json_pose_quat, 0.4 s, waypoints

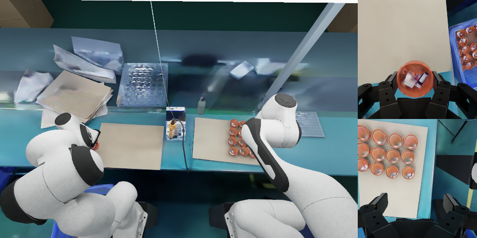R 325 -306 304, -2 2 -100, -100 0 2, 85. L 356 538 123, 1 2 -100, -97 22 0, 51. Camera -13 33 1141, 47 1 -88, 1 -100 0
{"right": {"position": [0.325, -0.306, 0.304], "rotation": [0.003, 0.706, -0.708, -0.014], "gripper": 0.085}, "left": {"position": [0.356, 0.538, 0.123], "rotation": [0.008, -0.623, 0.782, 0.006], "gripper": 0.051}}

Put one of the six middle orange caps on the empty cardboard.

{"left": {"position": [0.466, 0.440, 0.087], "rotation": [-0.002, -0.536, 0.844, 0.001], "gripper": 0.011}}
